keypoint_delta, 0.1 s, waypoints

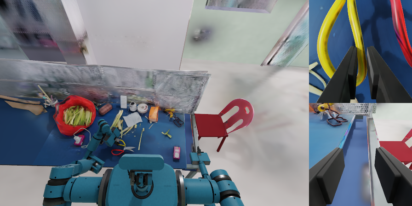R 397 1157 489, 2 37 93, 100 -2 -1, 34. L -295 1176 529, 26 96 -12, -40 -1 -92, 11. Camera 1235, 2 76 65, 100 -3 0

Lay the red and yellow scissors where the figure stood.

R500500500497500501506500500 L469499491500500504500499491
